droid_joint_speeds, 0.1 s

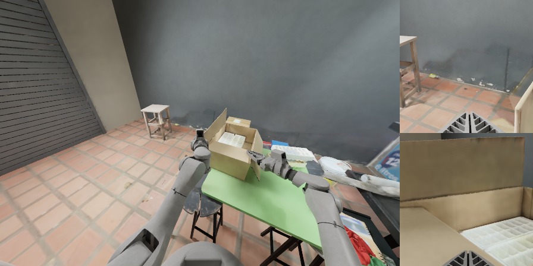R joints -54 -11 27 -98 4 -14 56, 627 -300 178, 86 48 -16, 49 -87 0, 0. L joints 39 -4 30 -109 -14 43 42, 706 33 244, 96 7 -27, 7 -100 0, 0. Base. Camera 43 23 665, 86 0 -50, 0 -100 0

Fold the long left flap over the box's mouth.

[0.00, -0.01, 0.01, 0.01, 0.00, 0.00, 0.01, 1.00, 0.01, 0.19, -0.01, -0.40, -0.16, 0.34, -0.29, 1.00, 0.000, 0.000, 0.00]
